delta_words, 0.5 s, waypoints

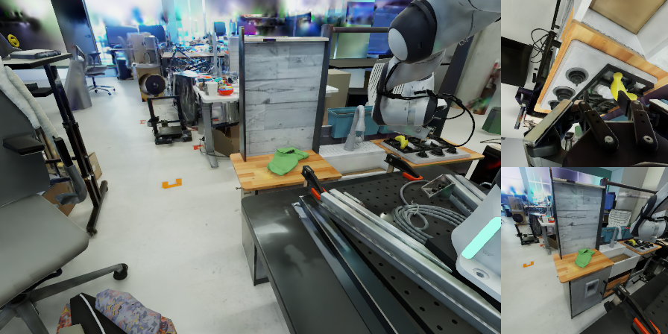R 692 408 980, 43 82 39, -67 0 74, 45. Camera 497, 0 49 87, 100 0 0

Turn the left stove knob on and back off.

R right 46 down 24 near 25 tipaway 5 cw 10 tipright 8 open 1
